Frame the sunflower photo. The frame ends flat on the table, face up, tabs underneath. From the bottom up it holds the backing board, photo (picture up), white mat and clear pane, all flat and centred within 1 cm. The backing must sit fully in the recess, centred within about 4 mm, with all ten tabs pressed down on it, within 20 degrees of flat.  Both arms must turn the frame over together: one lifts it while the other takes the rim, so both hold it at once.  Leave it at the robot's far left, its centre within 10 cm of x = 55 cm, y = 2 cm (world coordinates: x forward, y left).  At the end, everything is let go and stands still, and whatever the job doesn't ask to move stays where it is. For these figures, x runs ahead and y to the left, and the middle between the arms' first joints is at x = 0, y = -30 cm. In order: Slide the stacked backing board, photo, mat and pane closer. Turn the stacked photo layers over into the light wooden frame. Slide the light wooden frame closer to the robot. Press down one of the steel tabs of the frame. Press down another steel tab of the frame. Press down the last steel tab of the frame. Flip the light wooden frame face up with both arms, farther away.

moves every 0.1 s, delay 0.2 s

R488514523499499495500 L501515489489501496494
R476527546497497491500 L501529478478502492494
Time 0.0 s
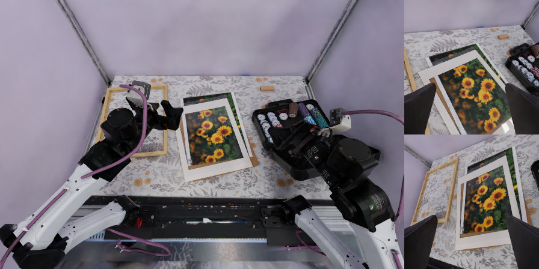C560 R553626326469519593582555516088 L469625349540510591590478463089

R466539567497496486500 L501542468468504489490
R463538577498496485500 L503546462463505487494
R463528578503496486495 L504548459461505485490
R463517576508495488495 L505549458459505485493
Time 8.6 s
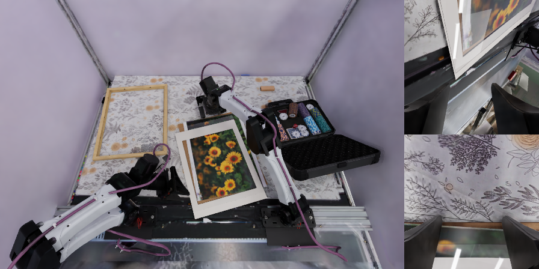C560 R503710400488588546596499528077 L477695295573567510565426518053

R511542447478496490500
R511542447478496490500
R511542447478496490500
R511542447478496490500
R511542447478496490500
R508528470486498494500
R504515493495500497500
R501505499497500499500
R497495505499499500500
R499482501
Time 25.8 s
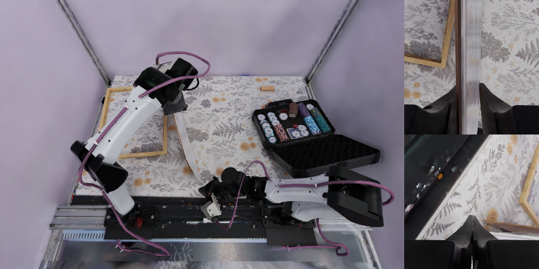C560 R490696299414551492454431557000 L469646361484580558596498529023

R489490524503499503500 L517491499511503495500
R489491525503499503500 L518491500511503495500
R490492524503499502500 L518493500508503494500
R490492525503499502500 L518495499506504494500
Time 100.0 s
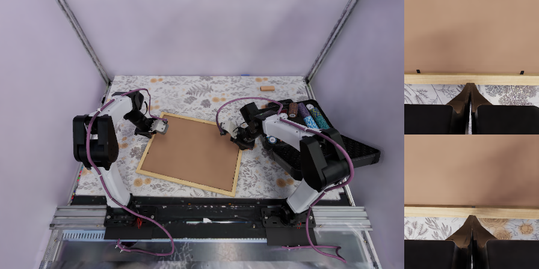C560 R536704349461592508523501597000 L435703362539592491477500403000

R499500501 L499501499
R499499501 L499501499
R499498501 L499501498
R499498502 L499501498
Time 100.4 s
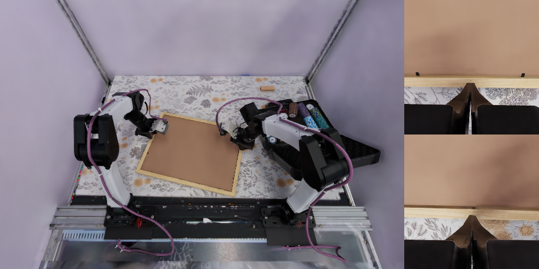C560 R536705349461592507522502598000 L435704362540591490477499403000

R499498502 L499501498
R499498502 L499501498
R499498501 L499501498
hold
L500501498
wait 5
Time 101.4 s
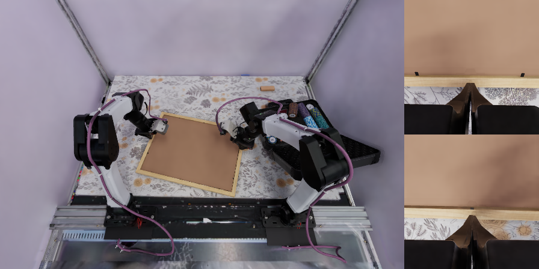C560 R536704349461592508522501598000 L435704362540591490477499403000

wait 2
R500502499500502500514 L499502500500500500514
R500505498500503500505 L498505501500500500505
R501507498500503500505 L498507501500500500505
R501510498500503500500 L498508501
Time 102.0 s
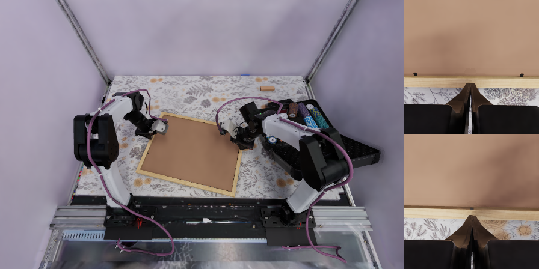C560 R536704349461592508522501598005 L435704361540591490477499403005

R503512497500503499500 L499509501
R503513495499503499500 L499508501
R506516490496502497500 L498510499499501501500
R508518487495502496500 L498511496498501501500
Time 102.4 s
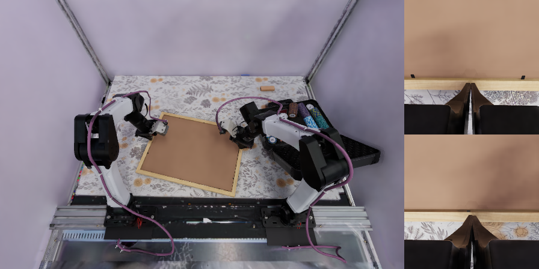C560 R535704350460591510523500597001 L435706361540591490477499403002

R509520484493502495500 L498512494496501501500
R509519484493502495500 L498513492496501502500
R508517485494502496500 L499515490494501501500
R508519483493502495500 L499517489494501501500
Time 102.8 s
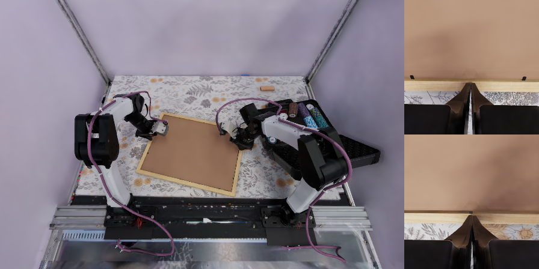C560 R535706350461591509524501597001 L435706361540591490477499403002

R509521481492501495500 L500519486493502501500
R509523479491501495500 L501521485492502501500
R509525478491501495500 L502523483491502501500
R509525478491501495500 L501522483491502501500
R509525478491501495500 L500522483491501501500
R509525478491501495500 L500522484491501501500
R509524478491501495500 L500522484491501501500
R509524478491501495500 L500522484491501501500
R509525478491501495500 L500522484491501501500
R509524478491501495500 L500522484491501501500
R509524478491501495500 L500522485492501501500
R502523481492500497500 L500522485492501501500
R494522485493499500500 L500523484492501501500
R492523486494499501500 L500523484491501501500
R489524487494499501500 L500523483491501501500
R486524488494499502500 L500523484491501501500
R484524489495498502500 L500523483491501501500
R483525489495498503500 L500523483491501501500
R482525490495497503500 L500523483491501501500
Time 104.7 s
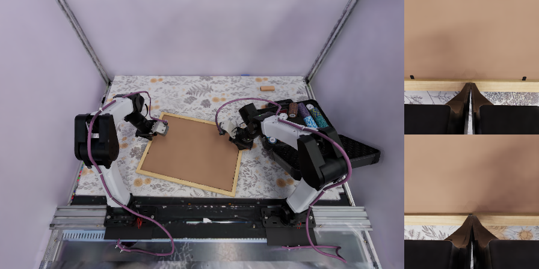C560 R534706350460591509524501597001 L435706361540591490477499403002

R480524491496497504500 L500524484491501501500
R477523492496496505500 L500524483491501501500
R475523493497496505500 L500524483491501501500
R475523493497496506500 L500524484491501501500
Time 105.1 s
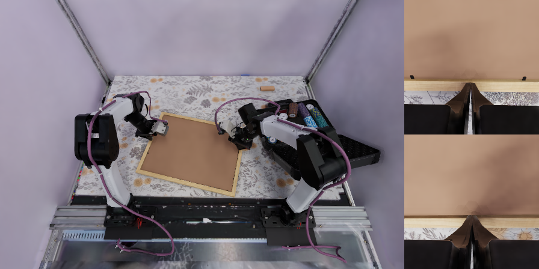C560 R533706350460591509525501597001 L435706361540591490477499403002

R477522492496496506500 L500524483491501501500
R487515491496498503500 L500524483491501501500
R483517491496498504500 L500524483491501501500
R484519492496498504500 L500524483491501501500
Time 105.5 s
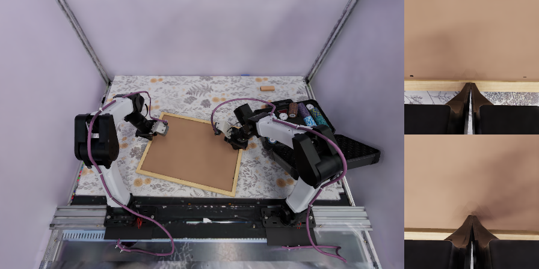C560 R529707351457590509522501598001 L435706361540591490477499403002

R488518493496498503500 L500524484491501501500
R490520492496498502500 L500524483491501501500
R492520491496498502500 L500524484491501501500
R492521491496499502500 L500524484491501501500
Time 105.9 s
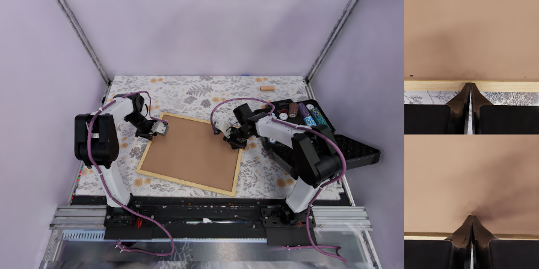C560 R527707351455589509522501598001 L435706361540591490477499403002

R500500500500500500500 L500500500500500500500
R500500500
L500500500
hold
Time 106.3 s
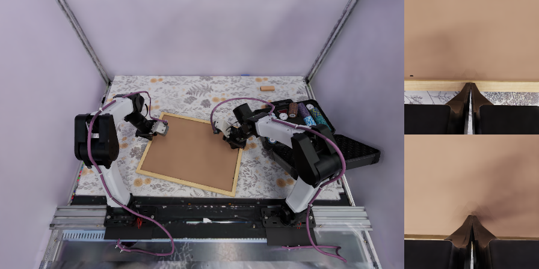C560 R526707352454588510522501598001 L435706361540591490477499403002

hold
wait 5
R500495500 L501494500
R500489500 L501487500
R501484498 L500478496500496502507
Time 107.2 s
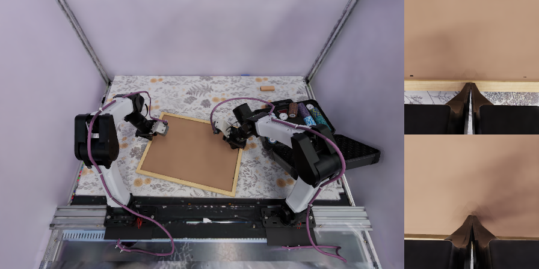C560 R526707352454588509522501598001 L435706361540591490477499403002

R502481496 L499469490501491504507
R510477480499500493509 L496456477502477511517
R516470466499501488509 L491446464504465517514
R520463455499501483516 L493458468502470515510
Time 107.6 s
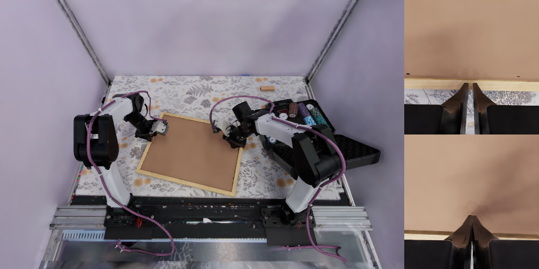C560 R527705351455589507521503598003 L435704360539591490483497402008

R525462449498503481510 L495474483502480511500
R523475462497504485507 L495493495499488507500
R520487477497505489500 L495504498497494505500
R515495490498505494500 L498503499498497504500
